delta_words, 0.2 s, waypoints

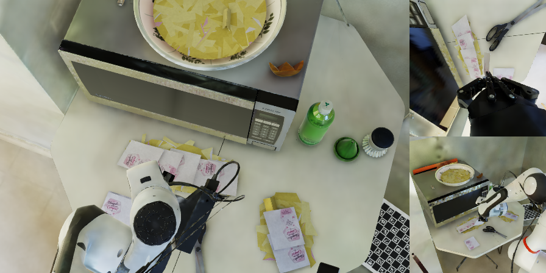R -127 1063 239, -10 93 34, -44 27 -85, 2. Camera 1218, -2 94 34, 100 2 0

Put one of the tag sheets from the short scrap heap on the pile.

R left 64 down 1 near 5 tipaway 1 ccw 5 tipright 5 close 1
